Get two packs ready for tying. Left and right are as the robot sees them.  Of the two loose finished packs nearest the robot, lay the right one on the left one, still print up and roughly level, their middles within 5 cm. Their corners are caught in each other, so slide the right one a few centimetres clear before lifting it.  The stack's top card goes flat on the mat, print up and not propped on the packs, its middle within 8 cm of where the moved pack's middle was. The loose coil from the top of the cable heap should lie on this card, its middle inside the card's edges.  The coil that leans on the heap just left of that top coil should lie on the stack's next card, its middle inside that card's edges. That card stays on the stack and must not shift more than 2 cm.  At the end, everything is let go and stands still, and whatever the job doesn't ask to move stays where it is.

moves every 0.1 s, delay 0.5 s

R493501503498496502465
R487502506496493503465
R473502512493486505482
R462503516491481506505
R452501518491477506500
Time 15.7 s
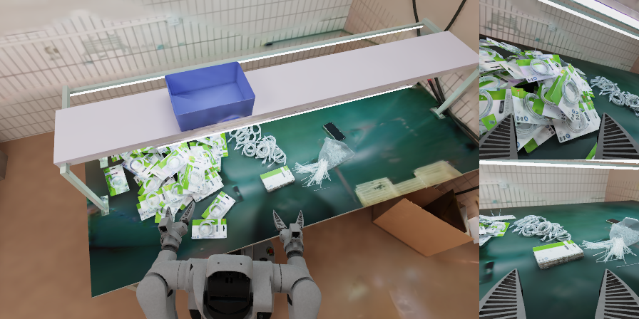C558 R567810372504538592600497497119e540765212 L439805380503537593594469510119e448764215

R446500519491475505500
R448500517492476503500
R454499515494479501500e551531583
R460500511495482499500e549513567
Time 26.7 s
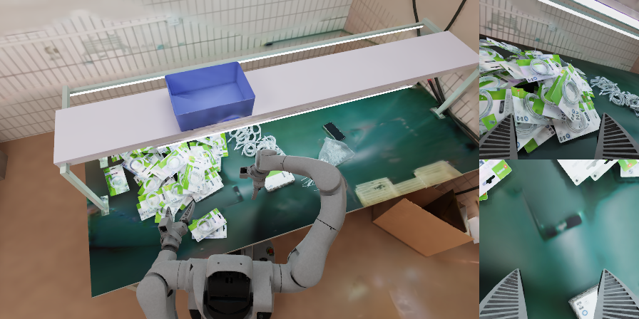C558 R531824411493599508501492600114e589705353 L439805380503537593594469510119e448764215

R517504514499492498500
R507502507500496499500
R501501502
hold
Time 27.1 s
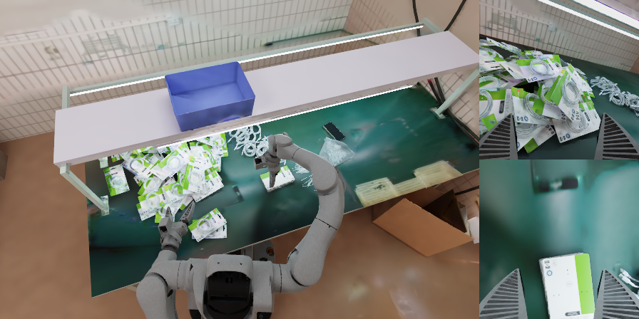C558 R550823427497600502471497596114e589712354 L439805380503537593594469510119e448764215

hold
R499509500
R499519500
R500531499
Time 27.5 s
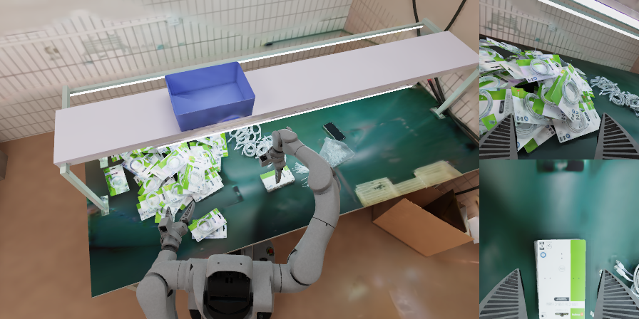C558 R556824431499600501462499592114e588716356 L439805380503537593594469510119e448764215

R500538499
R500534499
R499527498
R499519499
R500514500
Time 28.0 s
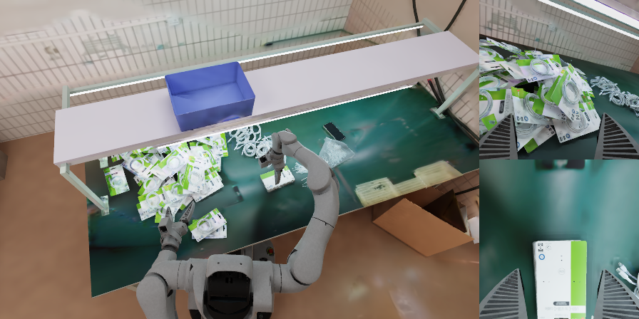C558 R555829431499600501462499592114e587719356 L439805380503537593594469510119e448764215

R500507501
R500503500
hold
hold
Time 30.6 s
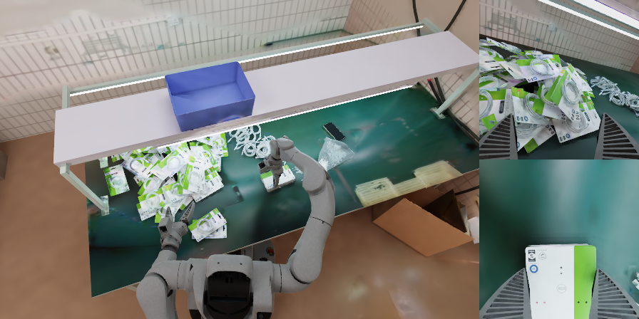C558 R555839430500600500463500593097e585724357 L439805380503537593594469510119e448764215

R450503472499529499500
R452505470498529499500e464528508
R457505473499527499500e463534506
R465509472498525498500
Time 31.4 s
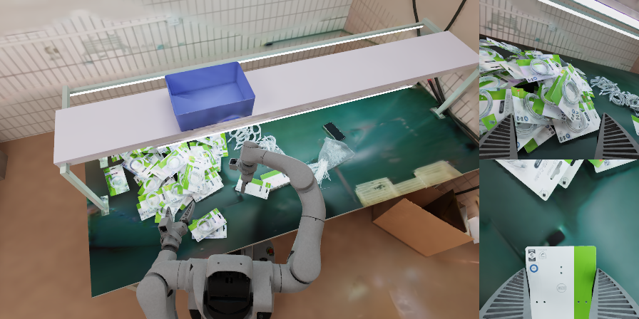C558 R515831417498600503535498594097e568724363 L439805380503537593594469510119e448764215

R478503489500513499500e486487499
R478502493501512500500e488482499
R477505498502511501500
R480515497501510500500
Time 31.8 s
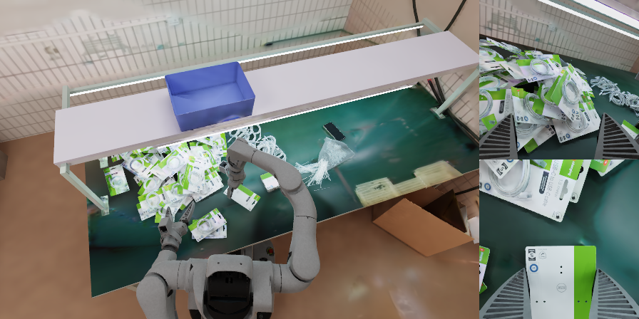C558 R502833409499600501561499579097e556730364 L439805380503537593594469510119e448764215

R489524497500505500500
R494529498
R499524499
R498518497e497506499
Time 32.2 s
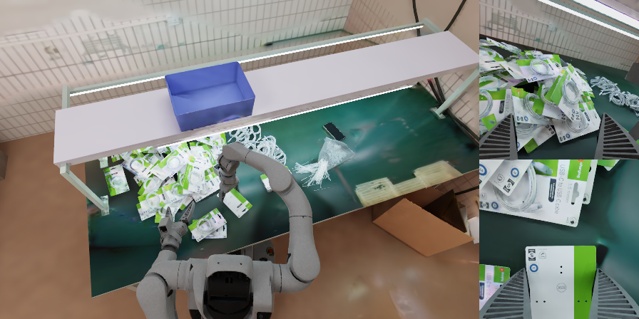C558 R493835404500600500574500567097e551728364 L439805380503537593594469510119e448764215

R500510499e499500500
R498502501
R499499502
hold
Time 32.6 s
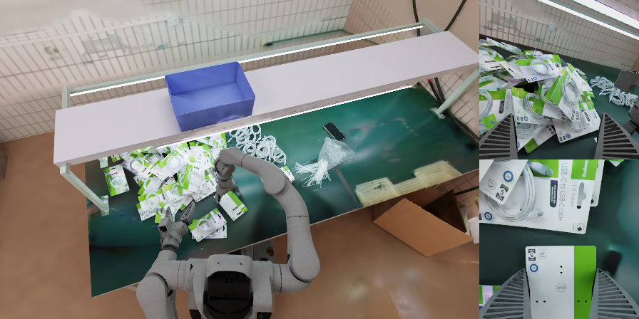C558 R490843404500600501578499562097e548732363 L439805380503537593594469510119e448764215

hold
hold
hold
hold
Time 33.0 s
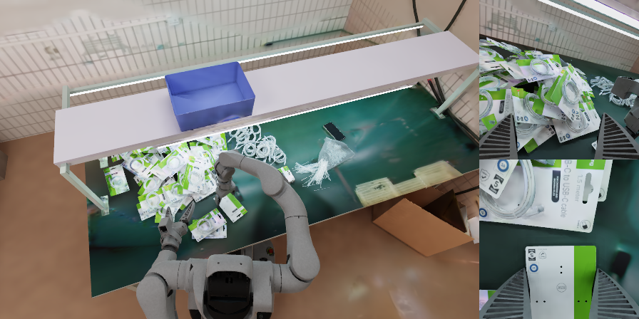C558 R490846403500600500578500562097e547733363 L439805380503537593594469510119e448764215

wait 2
R499500500500500500514
R499499500500500500510
R500490500500501500505
R500481500
R506467508503501499500
R511457514504502499500
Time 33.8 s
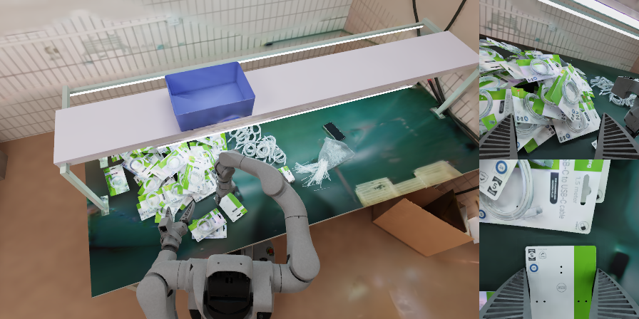C558 R490846403500600501578499562099e547733363 L439805380503537593594469510119e448764215

R523460535509506499500
R534468550514509499500
R540477557516511498500
R540481557516512498500
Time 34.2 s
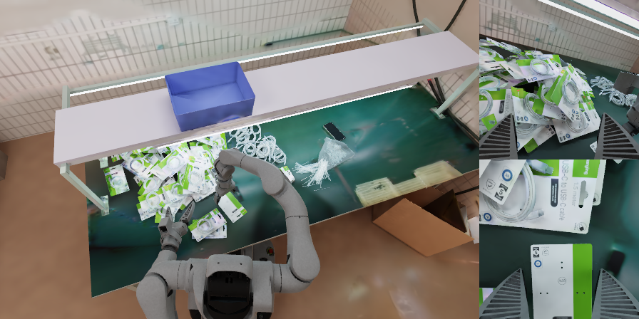C558 R490842404500600501579499561107e549730363 L439805380503537593594469510119e448764215

R540488557517513498500
R541493558518513498500
R542496559518512498500
R542498558517512498500
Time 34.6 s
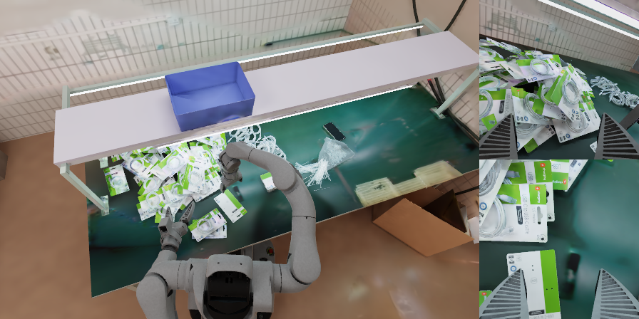C558 R500828417504599515584489553107e557719363 L439805380503537593594469510119e448764215

R539500553516512498500
R536501550515511498500
R530501542513509499500
R526502534510507499500
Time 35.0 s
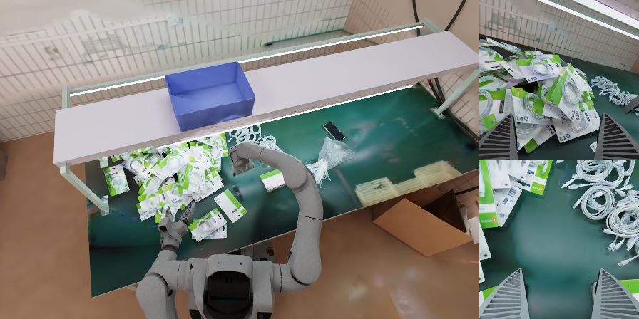C558 R518824440512592536591475533107e566716362 L439805380503537593594469510119e448764215

R519502524507505499500
R513502518506504499500
R506502509503502499500
R502502503e496498501
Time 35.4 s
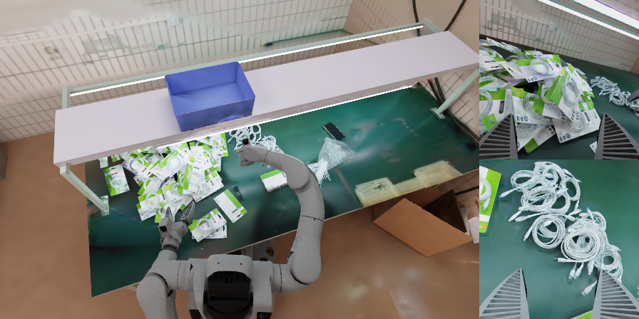C558 R533823461522582553594467511107e570720362 L439805380503537593594469510119e448764215

Re497496500
R497498502
R498498501
hold
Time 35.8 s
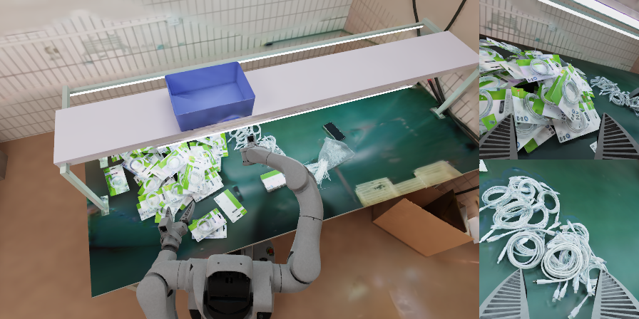C558 R541823469527576559594465501107e570724362 L439805380503537593594469510119e448764215

hold
R501508506503499501488
R504516511505498501488
R510527516505498500495
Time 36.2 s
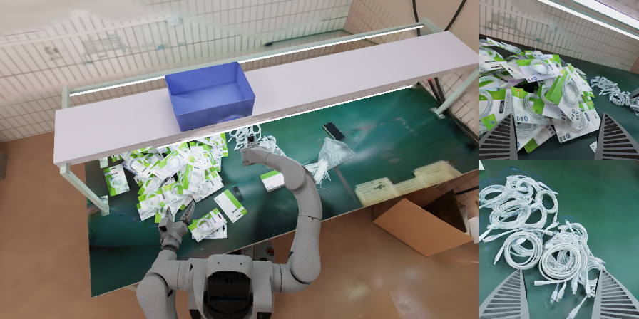C558 R541824470528576559593464501107e569724363 L439805380503537593594469510119e448764215

R511532520504498500500
R509529518
R506523514
R504517510
R504514506
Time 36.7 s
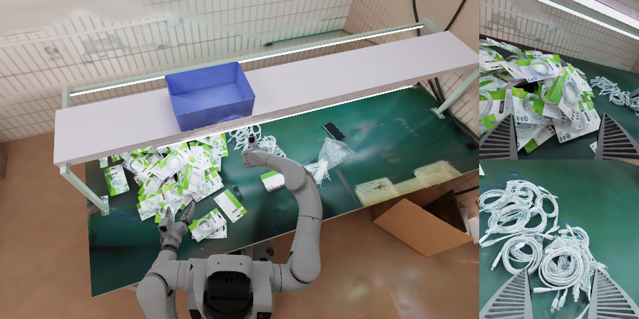C558 R542827473527573563594465501094e570726362 L439805380503537593594469510119e448764215

R503509502
R502505499
R502503499
R502503499
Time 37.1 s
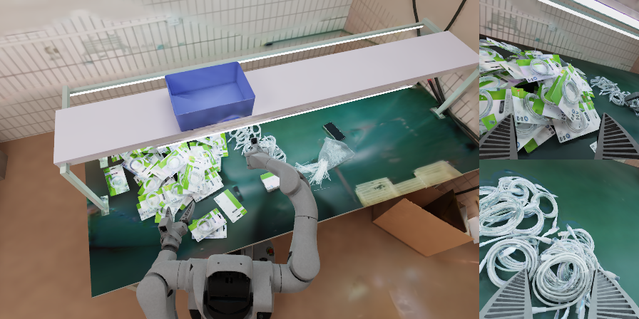C558 R545835481525571566594466500094e567735362 L439805380503537593594469510119e448764215

R502502499
R502502498
R501502499
hold
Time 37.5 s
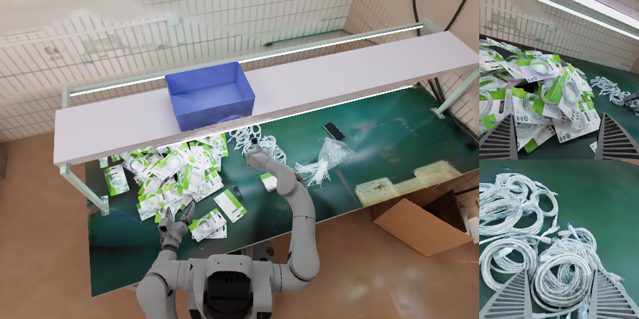C558 R546838482525571565594466500094e565738362 L439805380503537593594469510119e448764215

hold
hold
hold
R500500500500500500495
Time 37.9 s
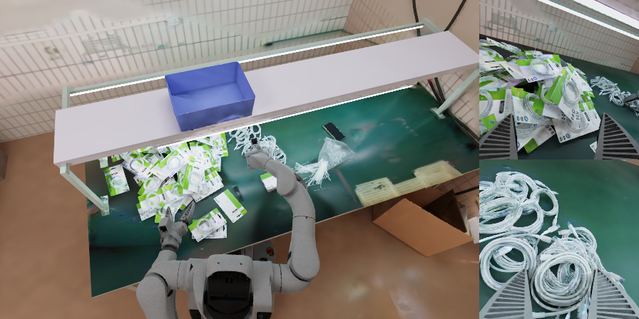C558 R546838482526571565594466501094e565739362 L439805380503537593594469510119e448764215

R500500500500500500495
R500500500500500500492
R500500500500500500492
R500500500500500500492
R501500500500500500492
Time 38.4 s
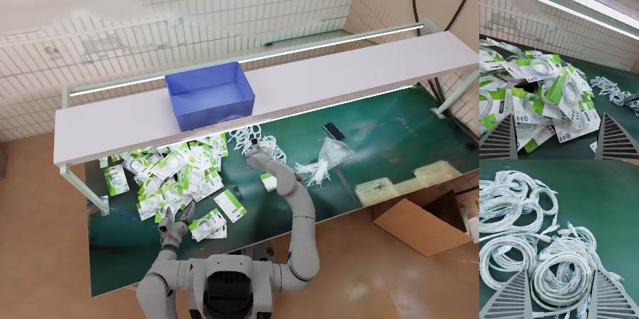C558 R546838482526571565594465501093e565739362 L439805380503537593594469510119e448764215

R501500500500500500495
R500500500500500500495
R499489498500500500506
R497479496
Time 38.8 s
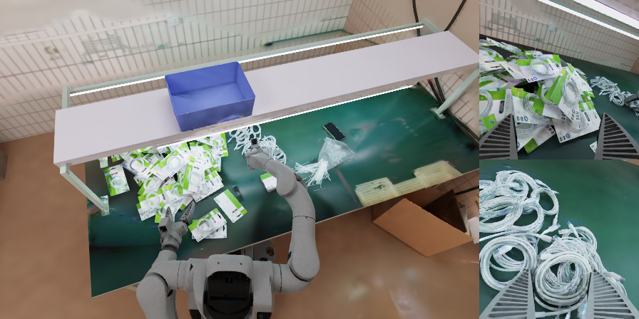C558 R546838482526571565594465501083e565739362 L439805380503537593594469510119e448764215

R492468492
R487463487499501502500
R477473470496501505500
R469486454494501507500
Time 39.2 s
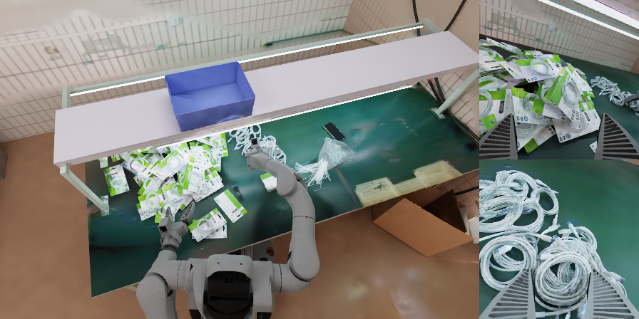C558 R546838481526571565594465501083e566738362 L439805380503537593594469510119e448764215

R464496444492502508500
R464498444492502507500
R464500443492502507500
R463501442492502508500
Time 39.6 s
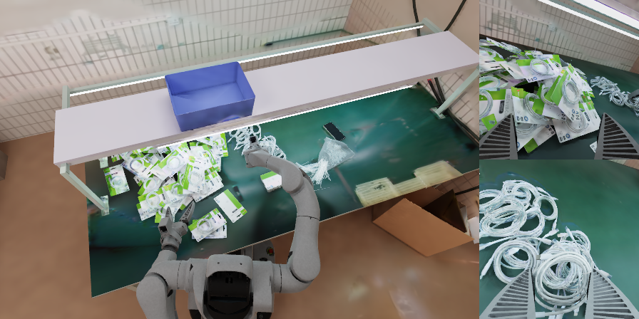C558 R543828476526573564594465502083e569729362 L439805380503537593594469510119e448764215

R463501443492502508500
R463501442492502507500
R463501442491502507500e496486499
R463502441491501508500e495486500
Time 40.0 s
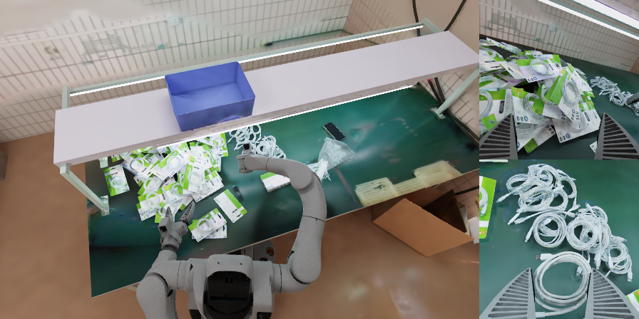C558 R529828454520581555597474503083e574721361 L439805380503537593594469510119e448764215

R463500444492501507500
R463500442492502507500
R469511451493502506500
R475523458494501505500
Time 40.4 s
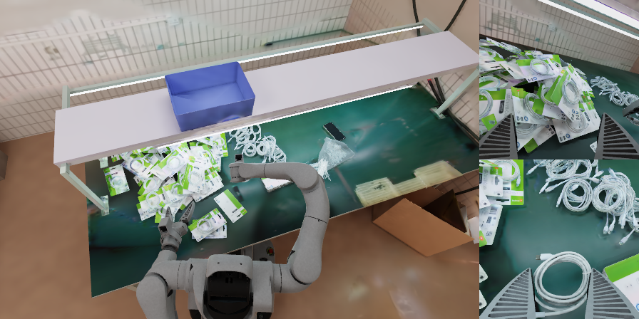C558 R513829431512589544599485503083e575719361 L439805380503537593594469510119e448764215

R485530475496501503500
R492531489
R498524499
R498516500
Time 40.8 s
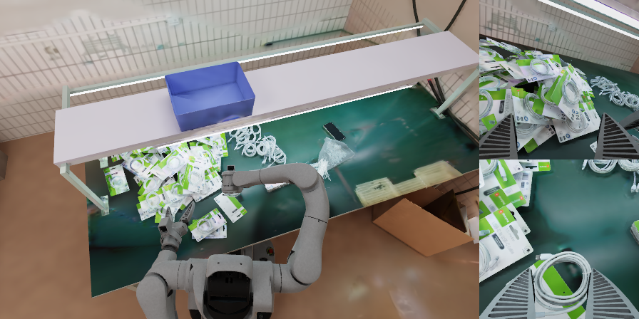C558 R499831409504594534600495502083e573717361 L439805380503537593594469510119e448764215

R498508500
R498503500
R498500501
R499500502
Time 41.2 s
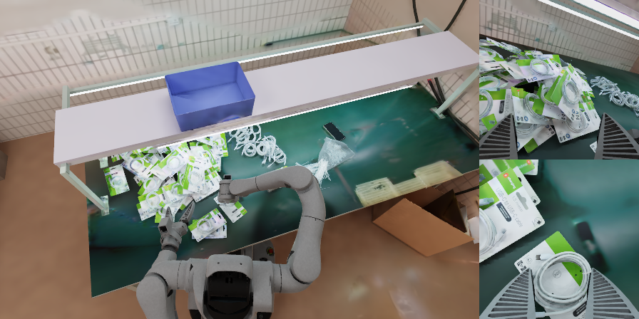C558 R494841401501595530600498502083e571723362 L439805380503537593594469510119e448764215

R499499502
hold
hold
hold
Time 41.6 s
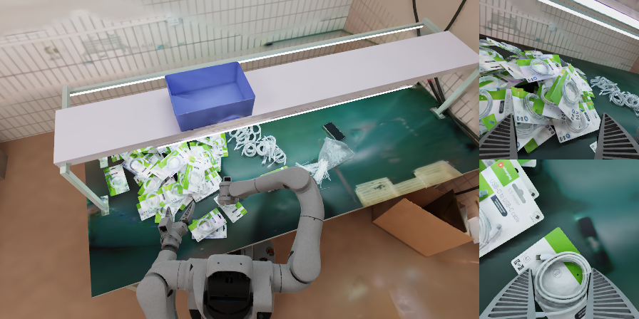C558 R494844401501596529600498502083e570725362 L439805380503537593594469510119e448764215

R499500500500500500518
R500499500500500500518
R500489498500500500512
R500478497
R506465508502497501500
R513458520505493502500
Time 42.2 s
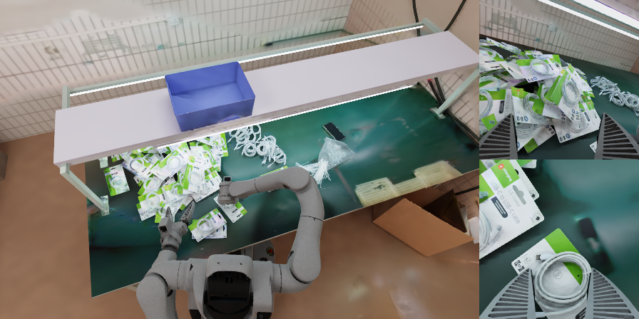C558 R494844401501595530600498502085e570725362 L439805380503537593594469510119e448764215

R523465543509488504500
R531477560511485504500
R536489565511484504500
R536495567512483505500
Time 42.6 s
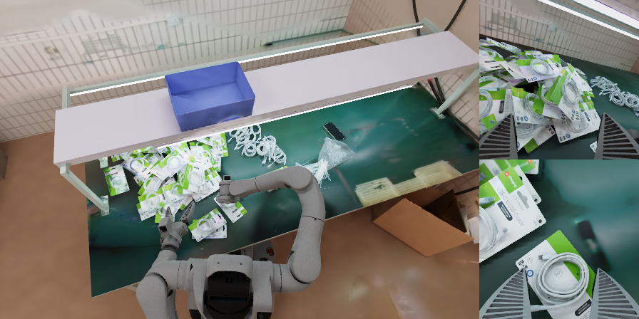C558 R494839401501595530600499502098e572722362 L439805380503537593594469510119e448764215

R537502565512483505500
R537506565512484505500
R536510561511485505500e522529489
R535512557510485505500e515535492
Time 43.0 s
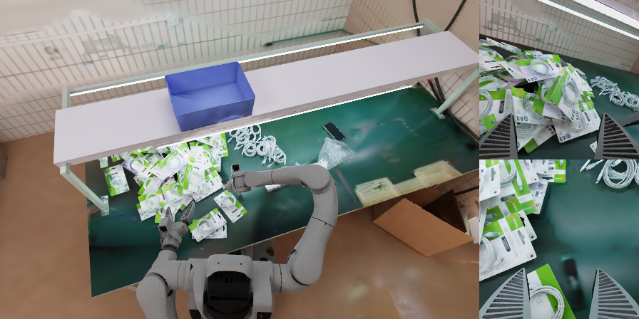C558 R503828419489590542598502521098e585714357 L439805380503537593594469510119e448764215

R532514547508488504500
R527512540507490503500
R518509529505493502500
R513507520504495502500
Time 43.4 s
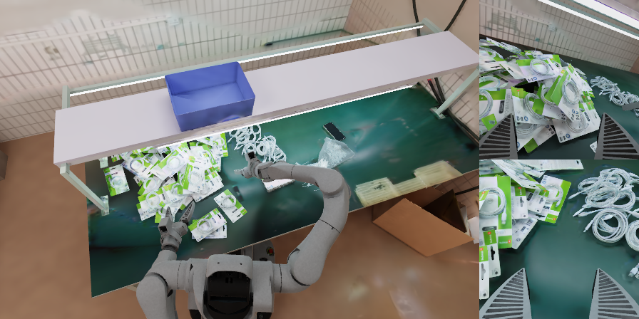C558 R516827446471579553589502546098e596718351 L439805380503537593594469510119e448764215

R505505509502497501500
R503504502
R500503499
hold
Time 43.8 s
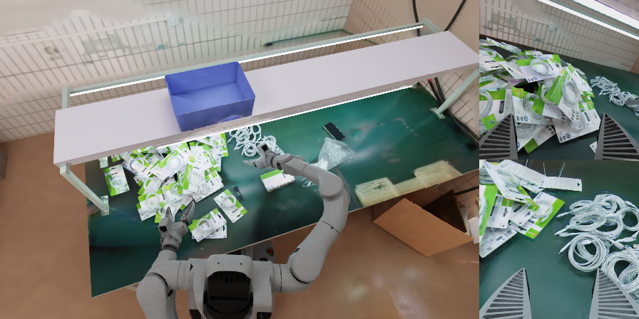C558 R528830464457571556579500561098e599729349 L439805380503537593594469510119e448764215

hold
hold
hold
R495508506500500500460
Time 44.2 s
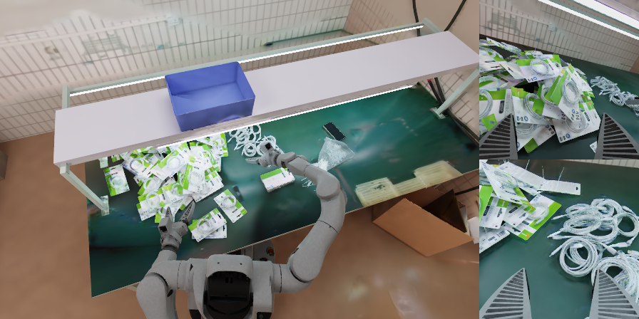C558 R530832468454569556577499564098e598733350 L439805380503537593594469510119e448764215

R489515513500500500460
R481522518500500500460
R477527521499500501472
R480524516499500501480
R485520509
R490514505
R492510504
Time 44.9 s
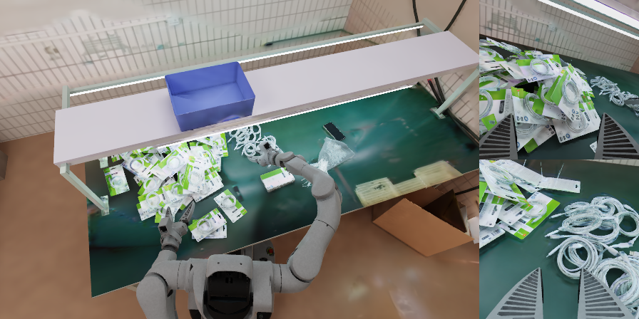C558 R528835471455569557577498564051e593737352 L439805380503537593594469510119e448764215

R495506501
R497503500
R498500500
hold
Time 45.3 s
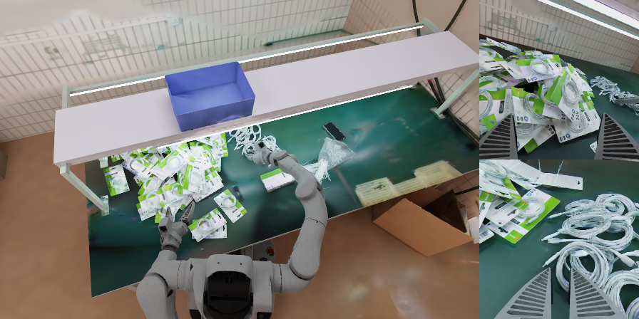C558 R523843478454569557576498564025e582747356 L439805380503537593594469510119e448764215

hold
hold
hold
hold
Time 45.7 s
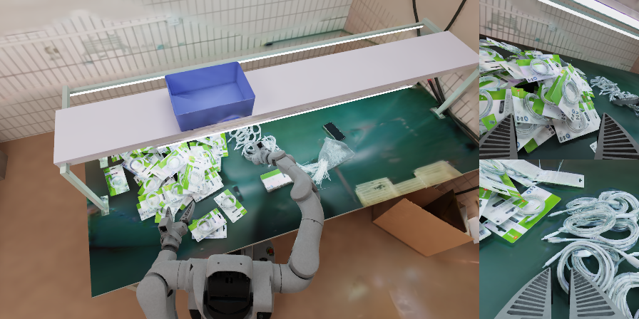C558 R522845479454569556576498565025e579750356 L439805380503537593594469510119e448764215

R500500500500500500495
R500500500500500500495
R500500500500500500492
R500500500500500500492
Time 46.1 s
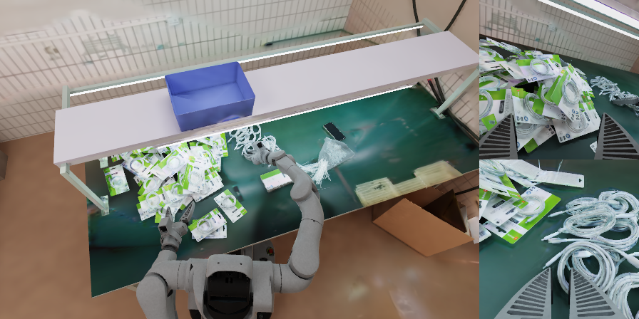C558 R521845479454569556577499564025e579750356 L439805380503537593594469510119e448764215

R500500500500500500492
R500500500500500500494
R500500500500500500495
R500500500500500500495
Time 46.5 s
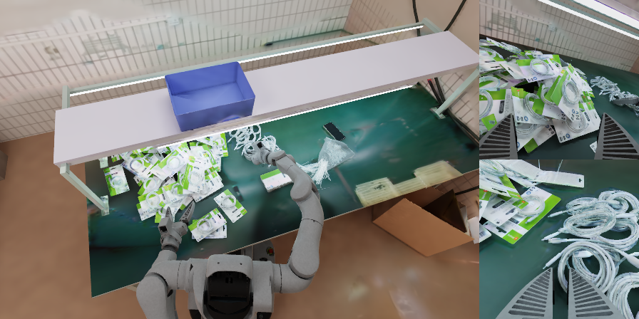C558 R521845479454569556577499564019e579750356 L439805380503537593594469510119e448764215

R500500499500500500495
R500500499500500500495
R500500500500500500495
R500500500500500500506
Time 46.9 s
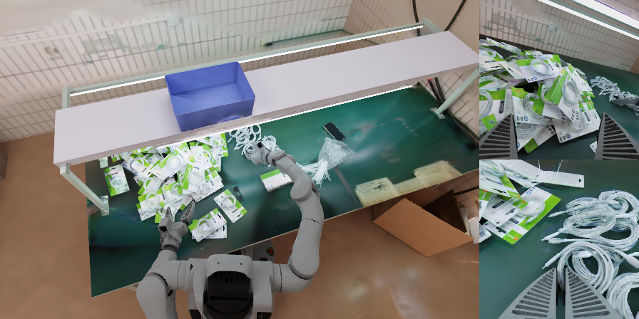C558 R521845479454569556577499564009e579750356 L439805380503537593594469510119e448764215

hold
hold
hold
R501491498
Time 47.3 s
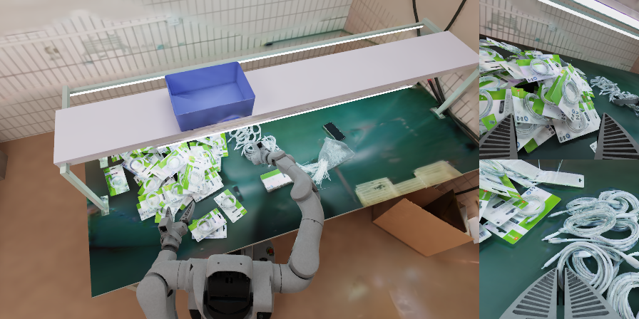C558 R521845479454569556577499564007e579750356 L439805380503537593594469510119e448764215

R501482496
R503470494
R505465491
R519470477495500499500
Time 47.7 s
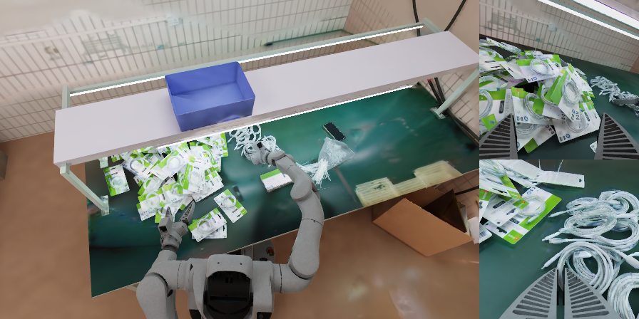C558 R521845479454569556577499564007e580749356 L439805380503537593594469510119e448764215

R532479465491500499500
R540486458489500499500e536477482
R542490455489499499500e534484479
R546495453488499498500
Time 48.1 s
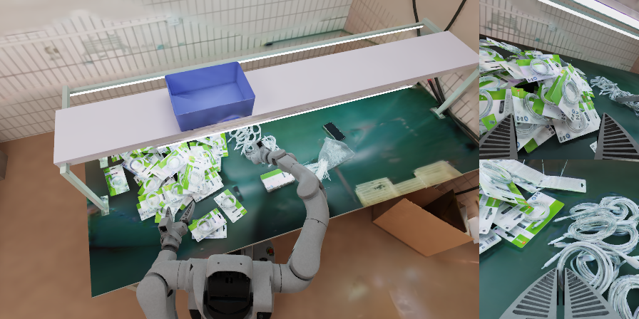C558 R520838476454569556577499564007e585742356 L439805380503537593594469510119e448764215

R545495454488499498500
R543493455488499498500
R543493455489499498500e522492479
R538497461490499498500e519499481
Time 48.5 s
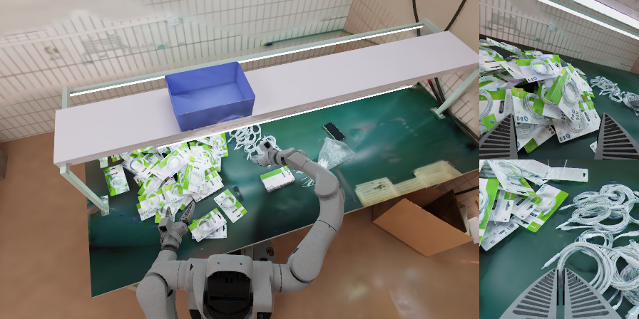C558 R531832460454576546576507565007e597730350 L439805380503537593594469510119e448764215

R534502465491500499500
R521513479495500499500
R511520492
R504521498
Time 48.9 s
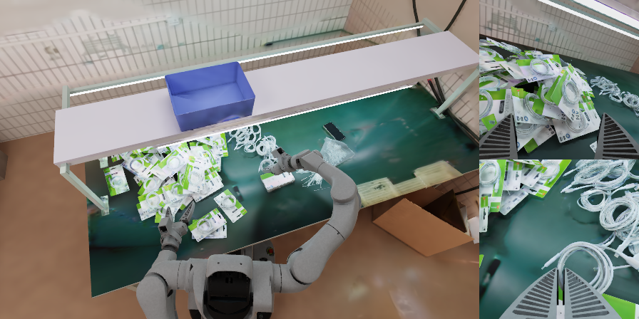C558 R547831439454584530575518564007e607724343 L439805380503537593594469510119e448764215

R504517500
R503510501
R503505501
R503502501
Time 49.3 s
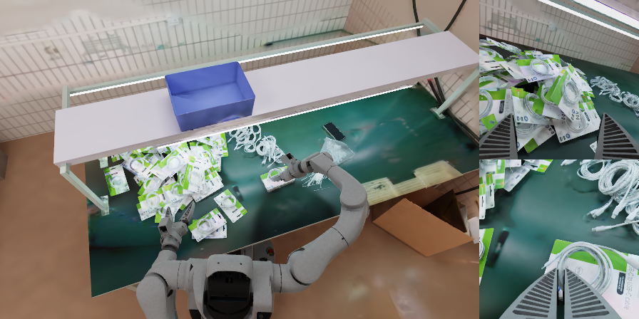C558 R556833428454586521575524562007e611725337 L439805380503537593594469510119e448764215

R503502501
R503502501
R502501501
hold
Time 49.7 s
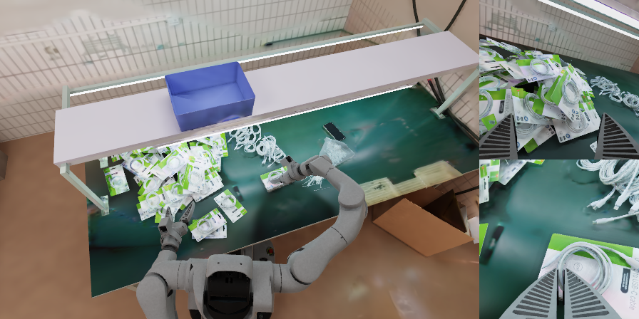C558 R556838427454586521575524562007e611727338 L439805380503537593594469510119e448764215

hold
hold
hold
R500500500499500500533
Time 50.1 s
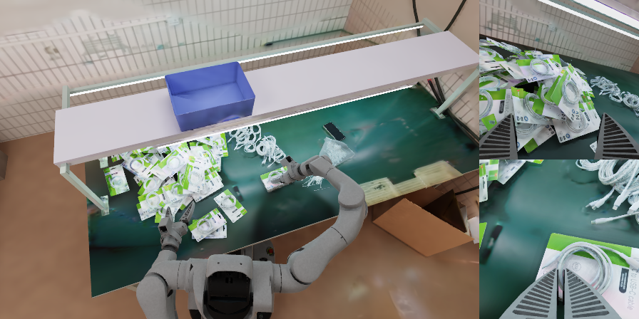C558 R557838427455587521575524562007e611727338 L439805380503537593594469510119e448764215

R500499500499500500533
R501492498500500500521
R503484497
R508471495
R511463491
R513462481
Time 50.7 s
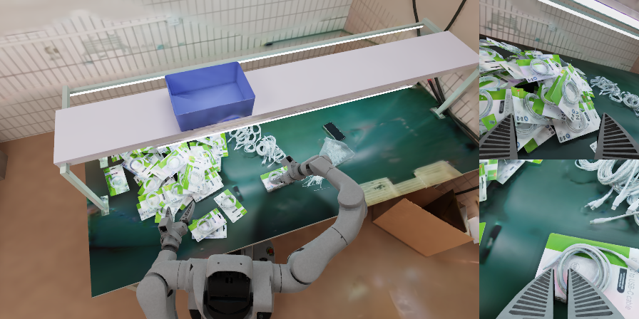C558 R557838428455587521575523562027e611727338 L439805380503537593594469510119e448764215

R514465472
R513471471e520498467
R511475475e516503470
R508483481
